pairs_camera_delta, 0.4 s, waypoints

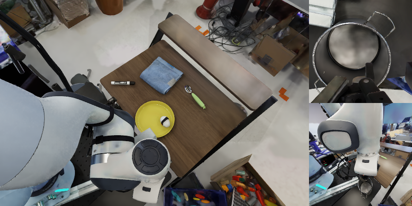R -10 250 680, 0 42 91, 83 -50 23, 39. Camera 821, 0 -42 -91

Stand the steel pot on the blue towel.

position x=+1 y=+15 z=+37 rotation rx=-0.3 ry=+0.4 rz=+0.0 grip=+1
